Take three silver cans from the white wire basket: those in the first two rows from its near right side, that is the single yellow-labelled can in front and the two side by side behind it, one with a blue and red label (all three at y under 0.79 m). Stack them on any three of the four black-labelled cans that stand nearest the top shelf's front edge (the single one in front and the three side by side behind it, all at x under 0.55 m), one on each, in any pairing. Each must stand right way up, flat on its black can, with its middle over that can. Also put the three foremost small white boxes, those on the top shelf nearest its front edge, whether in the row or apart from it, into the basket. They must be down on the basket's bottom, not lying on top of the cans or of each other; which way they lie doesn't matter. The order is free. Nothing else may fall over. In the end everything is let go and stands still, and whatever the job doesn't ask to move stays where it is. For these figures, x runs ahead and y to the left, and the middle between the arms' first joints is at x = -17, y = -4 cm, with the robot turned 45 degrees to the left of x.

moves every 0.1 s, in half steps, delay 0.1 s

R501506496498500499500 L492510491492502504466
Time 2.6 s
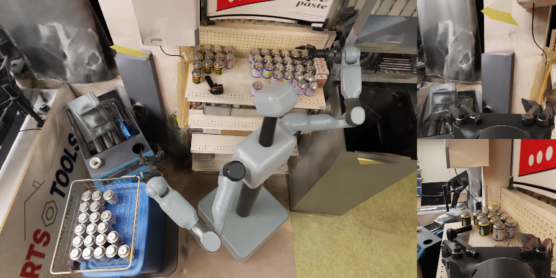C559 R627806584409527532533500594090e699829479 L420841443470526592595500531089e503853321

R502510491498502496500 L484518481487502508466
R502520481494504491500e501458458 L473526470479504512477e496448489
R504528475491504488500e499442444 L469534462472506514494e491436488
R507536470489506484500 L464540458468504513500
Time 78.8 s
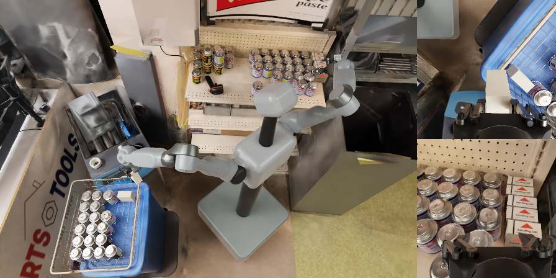C559 R676843581492575565599502511089e653756450 L394880416488599511427498432039e479763382

R568504496500526497500e481486516 L460532443498466509490
R554502498500520497500e480484517 L464536445501466508490
R540502497501512496500 L463536450504466508490e479510534
R521500498501506498500 L466538452502468507490e476512545
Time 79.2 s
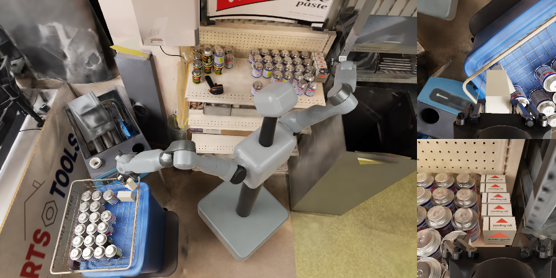C559 R687844581502575566600500496089e651754451 L385886407479597509446497416039e476764387

R506500499 L465538446500468507490
Re487492510 L467542450501468508490
Re486490512 L469546452502468507490
R504500498 L472548457501470506490e469528514
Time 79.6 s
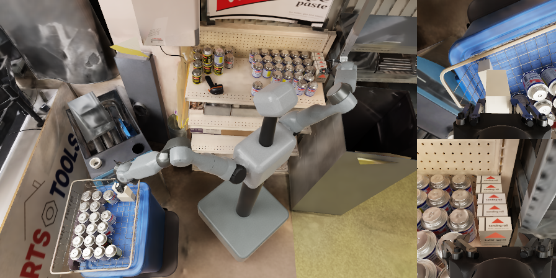C559 R689844581503574567600501494089e650754452 L378894399471596506468496405039e471768391

L472550457501472506490e468530516
L479558462501478506490
L483566462499480504490
L489564472500482503490
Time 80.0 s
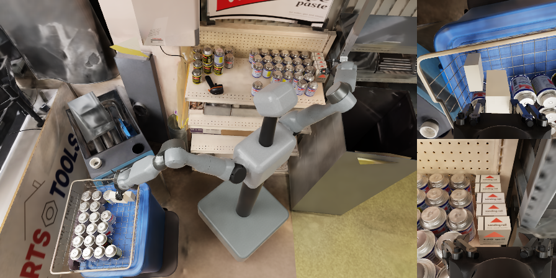C559 R689844580504575566600500494089e649753453 L372904391466594502487497401039e465774393

L498566483500492503490
Re488492509 L507572490
Re487492510 L513574492
L512564494
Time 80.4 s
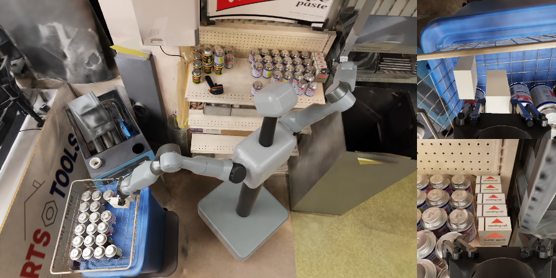C559 R689844581504575567600500494089e648753453 L371918389464593501493498400039e459782391

L509552494
L505530496
L505526494
L504528495
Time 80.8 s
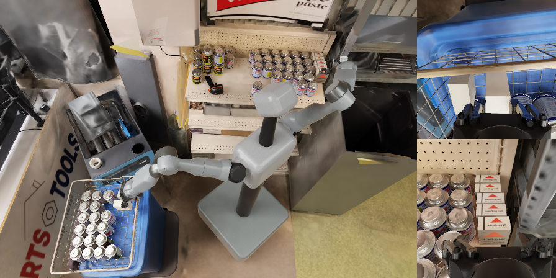C559 R689844580504575566600500494089e648752454 L373926388464593501493498400039e456787391

L506524495
L504520495
L502520497
L505522494
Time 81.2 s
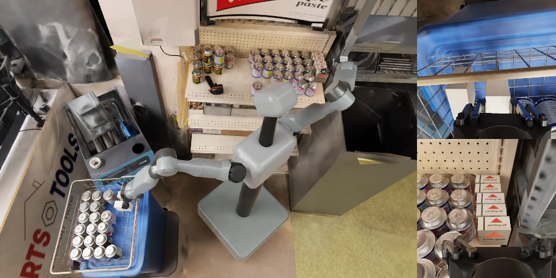C559 R689844580504575566600500494089e647752454 L373931388464593501493498400039e455790391

L504518495
L504514495
L504514495
L504516495
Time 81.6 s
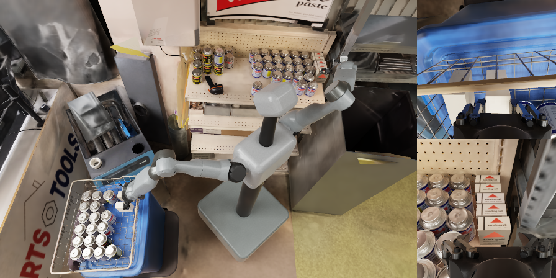C559 R689844580504575566600500494089e647752454 L374934388464593501493498400039e453792390

Re492496507 L504516495
Re492496507 L502508494498498499517
L501504496498498499517
L500502497500500500514e500502490
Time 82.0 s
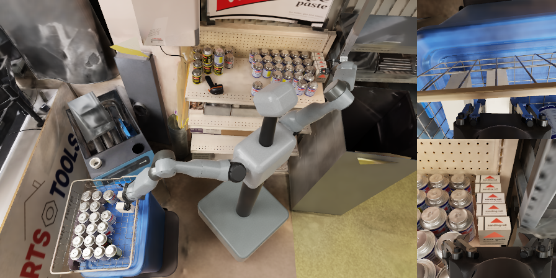C559 R689844580504575566600500494089e646752455 L374935388464593500494498400051e453793390

L504504495e500502490
L504504495
L502502497
L502502497
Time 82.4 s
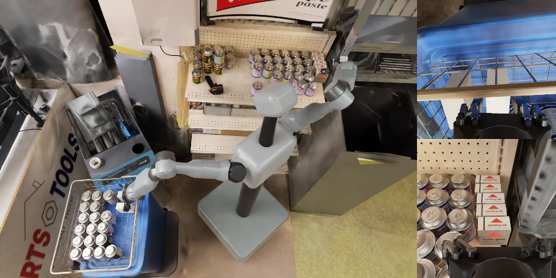C559 R689844580504575566600500494089e646752455 L374936388464593500494498400054e453793389

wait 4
L498486499
L497472500
L489440502
L487418500499498502500
L481416478496490505500
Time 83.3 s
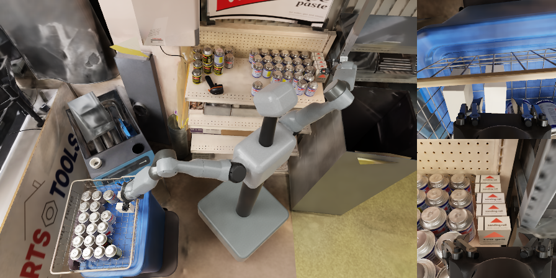C559 R689844580504575566600500494089e646751455 L373928387465594499494497400054e455788389

L484428458496484505500
L489448444495480504500
L489458444495480506500
L487466440494480508500
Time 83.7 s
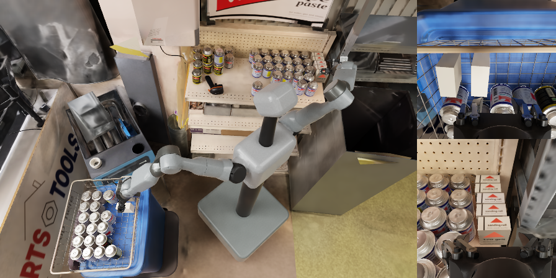C559 R689844580504575566600500494089e646751455 L370914377462592491508493401054e460781389

L489470434492478507500
L489474442494480505500
L486472442495480506500
L488474436494476508500
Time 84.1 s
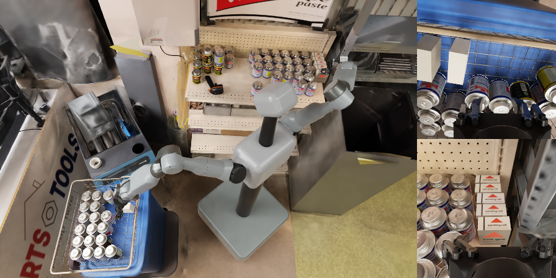C559 R689844580504575566600500494089e646751455 L369909365461590482521489403054e461779389

L488478439494478508500
L490482440495478506507e500504480
L489482432496476509507e500506477
L488482439496478509505
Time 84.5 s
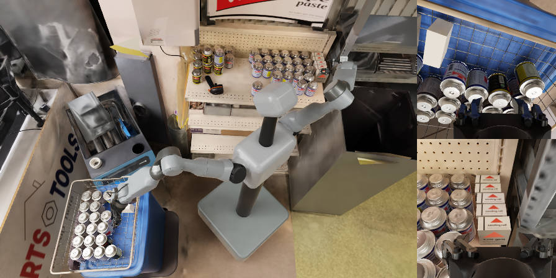C559 R689844580504575566600500494089e646751455 L367905352460587471538486408058e461780387

L489486437496478509500
L488488439497478510500
L494494441497480508500
L493494462498488503500
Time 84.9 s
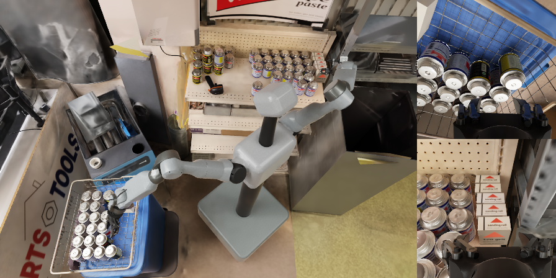C559 R689844580504575566600500494089e646751455 L366903339460584462553487416061e460782384

L493496470499490504500
L494496471498490506500
L499498472498490503500
L496498479500492503500
